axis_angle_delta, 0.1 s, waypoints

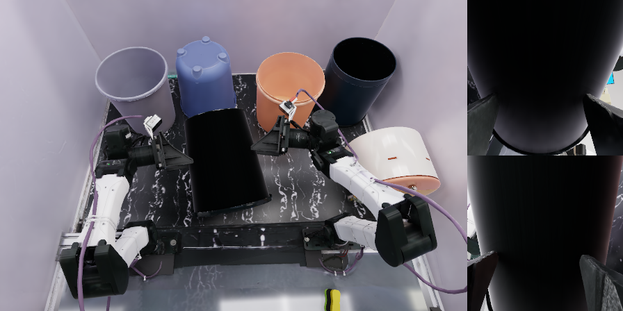R 227 -51 256, 19 98 -10, 40 -17 -90, 88. L 191 155 246, 25 -96 -13, -32 -21 92, 88. Camera -160 20 937, 47 0 -88, -2 -100 -1

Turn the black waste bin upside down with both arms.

right position: -1.7 1.2 0.2; rotation: 0.03 -0.94 0.34 24.1; gripper: 8.7
left position: -0.5 -0.9 1.3; rotation: 0.09 -0.98 -0.19 23.8; gripper: 8.6
